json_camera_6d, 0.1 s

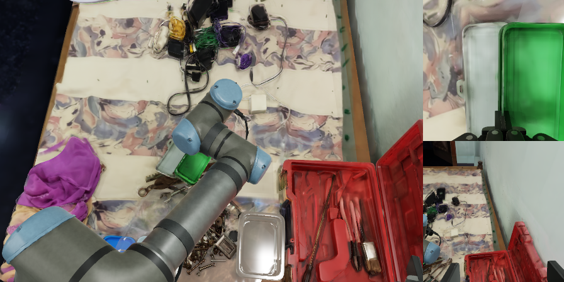R 261 137 411, 24 -46 85, 97 16 -19, 88. L -56 11 1168, -28 39 88, 84 54 3, 2. Camera 1160, 0 -43 -90
{"right": {"position": [0.261, 0.137, 0.411], "rotation": [0.046, -0.872, -0.488, 0.970, 0.156, -0.187], "gripper": 0.088}, "left": {"position": [-0.056, 0.011, 1.168], "rotation": [0.465, -0.746, 0.477, 0.839, 0.544, 0.032], "gripper": 0.002}}

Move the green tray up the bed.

{"right": {"position": [0.261, 0.137, 0.411], "rotation": [0.046, -0.872, -0.488, 0.970, 0.156, -0.187], "gripper": 0.088}, "left": {"position": [-0.057, 0.010, 1.166], "rotation": [0.464, -0.749, 0.474, 0.840, 0.541, 0.033], "gripper": 0.000}}
